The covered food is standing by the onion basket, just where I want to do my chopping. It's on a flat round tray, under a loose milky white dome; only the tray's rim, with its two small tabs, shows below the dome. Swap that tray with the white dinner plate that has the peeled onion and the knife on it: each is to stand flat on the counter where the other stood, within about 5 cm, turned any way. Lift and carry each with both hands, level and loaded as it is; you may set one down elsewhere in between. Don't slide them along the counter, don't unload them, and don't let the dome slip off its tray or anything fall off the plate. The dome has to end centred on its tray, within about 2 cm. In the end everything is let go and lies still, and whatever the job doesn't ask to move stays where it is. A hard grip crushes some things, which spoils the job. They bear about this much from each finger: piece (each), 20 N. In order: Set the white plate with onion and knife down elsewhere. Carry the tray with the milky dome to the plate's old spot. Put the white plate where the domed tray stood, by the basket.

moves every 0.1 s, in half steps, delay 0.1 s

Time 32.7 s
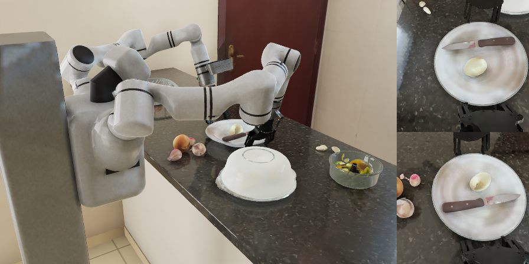C523 R546629513492592538590490542058e529564435 L519629560528592474417510445057e445563582

R493486512 L508484483
R493476512 L506474485
R493466512 L506464485
R493472512 L506472485
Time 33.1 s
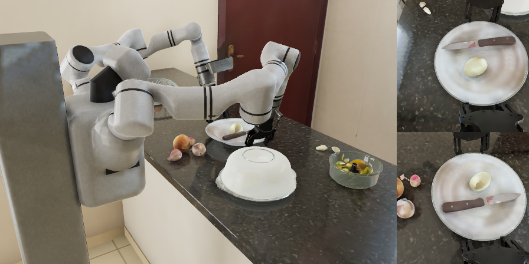C523 R546627512492592537590490542057e529564435 L519627560528593474417509445056e445562582

R493484512 L506482485
R492490511 L506488485
R492490511 L508488483
R494492511 L508490483
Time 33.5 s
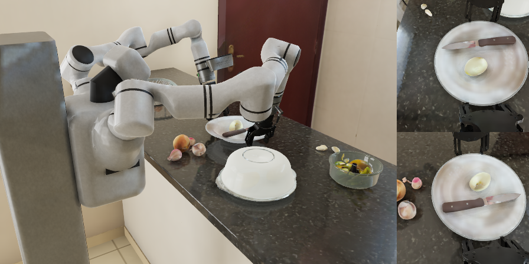C523 R546625513492592538590490542056e529563435 L519626560528593474417509445056e445561582

R493494510 L506490482
R494496508 L506490482
R494496508 L507490480495504496500
R494496508 L509490482495504496500
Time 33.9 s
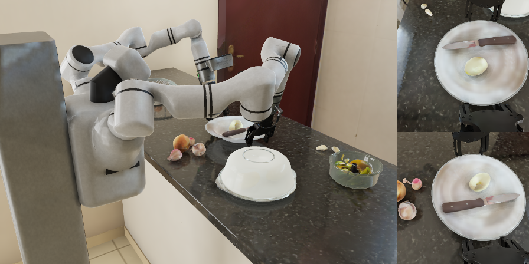C523 R546625513492592538590490542056e529562435 L519626560528593474417510445056e445561582

R494496508 L507490480
R494496508 L507488480
R494496508 L507490480
R494496508 L507490480
R494496508 L507490480
R494496508 L507490480
R494496508 L506490482
R489462512 L501456486
R482428514 L496420489
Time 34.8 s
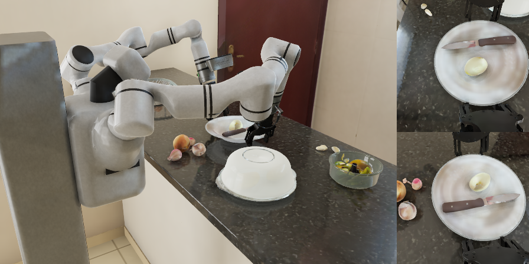C523 R545624513492592538590491542056e529562435 L519625560527593474417509445056e445560582

R466416525 L479412502
R449426532 L464420508
R438454539501498498500 L451450516498504499500
R434474541 L447472518
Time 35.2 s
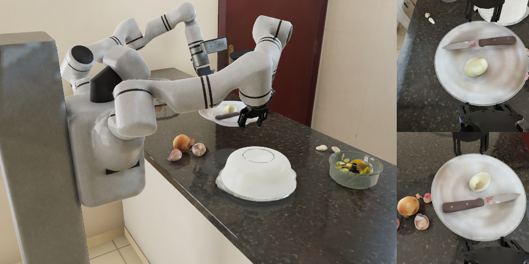C523 R537610517493592537591491540056e528554439 L511610565528593474417510445056e440554584

R430490540 L441486518
R430494543503498500500 L442490521498504499500
R432496544 L444492521
R433496542501498498500 L444492521
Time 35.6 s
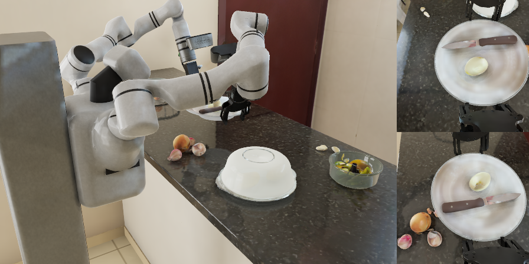C523 R524609523493593536592491539056e527552444 L499610571526593475416509446056e429553589

R432496544 L442492521498504496500
R432496544 L443494522
R432496544 L443494522498504499500
R431494546502498497500 L440494523
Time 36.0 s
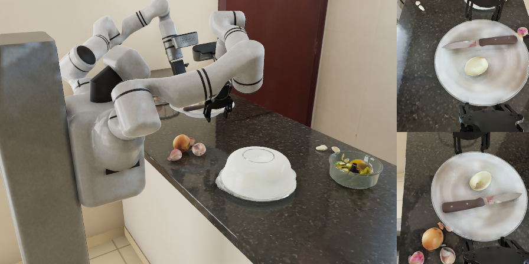C523 R511610529493593535592492539056e525551452 L486610578526593475415510448056e417553592

R434494545e480500553 L443494522
R434494545e479502552 L443494522498504499500
R433498542503498500500 L443494520e454504501
R433500542 L444498518e453504500
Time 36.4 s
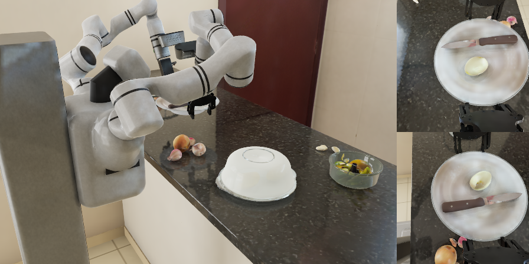C523 R498610536495594534592491538056e521550461 L474609585526594476415510449056e407553593

R434500545503498500500 L443504520
R439516544 L447516520497502500500
R443530542504500498500 L452530517
R454542535 L462544511
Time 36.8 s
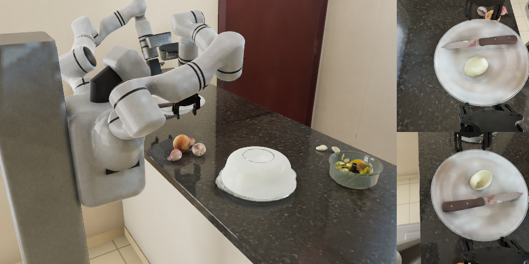C523 R488613541495594533592492538056e516550469 L464612590525594476414510450056e399554592

R460544533 L468548509498502499500
R476528525 L484532501
R490526517 L496530492
R498528516 L504530491
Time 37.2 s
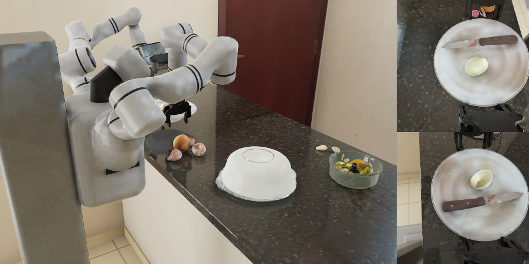C523 R481621544496594533592491538056e514554473 L458621593524594476414509450056e393557592

R498530513 L504530488
R496522515 L503526490
R498512513 L504516488
R499508514 L504512488
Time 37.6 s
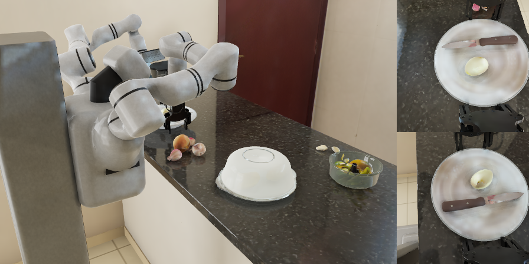C523 R481627544496594533592491538056e514557473 L458626593524594476414510450056e392561592

R499510514 L506512489
R501504508 L502508494
R505496504 L498500499
R510494500 L498496503
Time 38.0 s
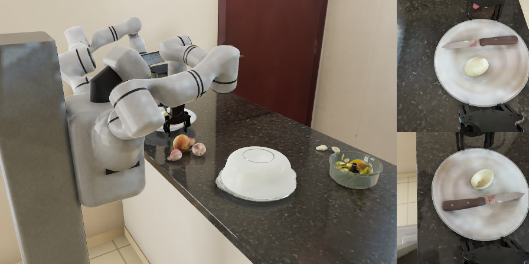C523 R481629544495594533592491539056e515559473 L458628593525594476414510451056e391562592

R512496497 L496498505
R513498500 L498498503
R513500500
R513502500
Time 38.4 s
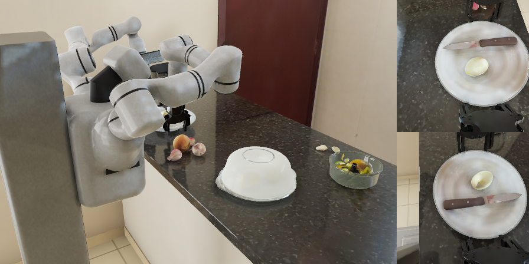C523 R480628544494593535592491539056e516559472 L457628594525593475414510451056e391562592

R512502501
R512502501
R512502501
R510502500
R508502499
R506502499
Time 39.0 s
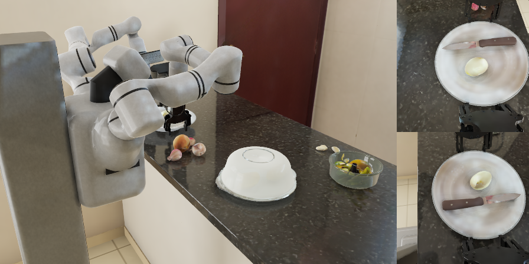C523 R481628544495593536592490538056e516559472 L457628594525593475414510451056e391562592

R504502498
hold
hold
hold
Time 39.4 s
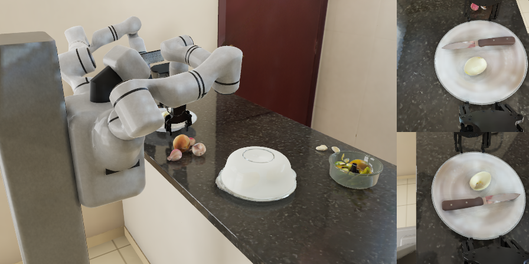C523 R482628544495593535592490538056e516559471 L457628594525593475414510451056e392562592

hold
R503498492500500500507 L496498509500500500507
R506494485500500500507 L492496517500500500507
R507458488500500500505 L493460512500500500505
R502422494 L495424506
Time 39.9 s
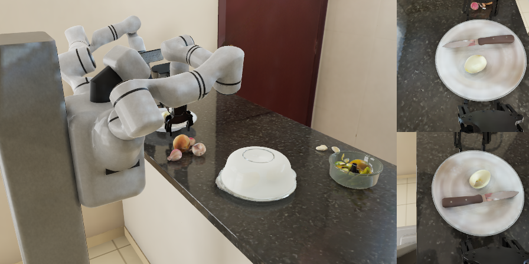C523 R483625541495594535592490538062e517556470 L456625596525593474413509451062e393559592

R506402492 L496402515
R509402482 L492402524
R512420481 L492420521
R509438484 L494436518
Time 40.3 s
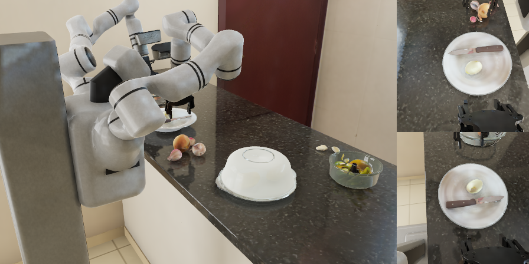C523 R484607539495593536592490538062e516548468 L455607599525593474413510451062e396551592

R504468491 L497468510
R500488497 L500490503
L497500500
hold
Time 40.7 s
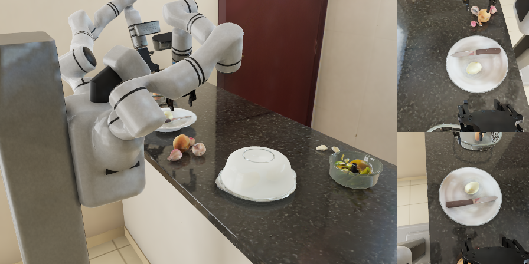C523 R485603538496593536592490538062e516544467 L454603600525593474413510451062e399548591

hold
hold
hold
hold
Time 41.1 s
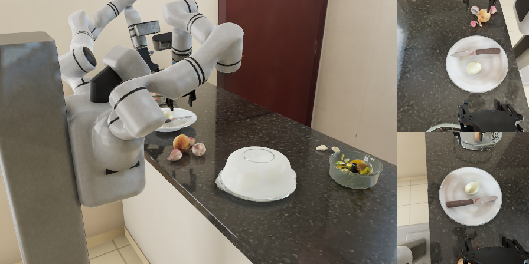C523 R485603537496593535592490538062e516544467 L454603600525593474413510451062e399548591

hold
hold
hold
hold
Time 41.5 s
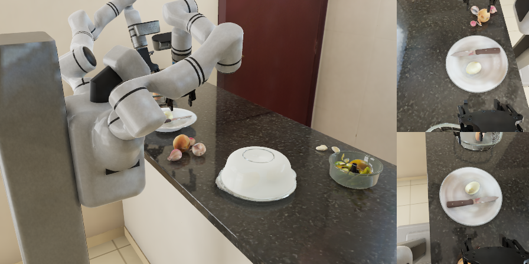C523 R485603537496593536592490538062e516544467 L454603600525593474413510451062e399548591

hold
hold
hold
hold
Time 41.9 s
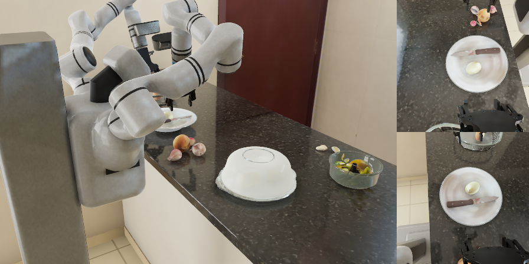C523 R485603537496593536592490538062e516544467 L454603600525593474413510451062e399548591

done
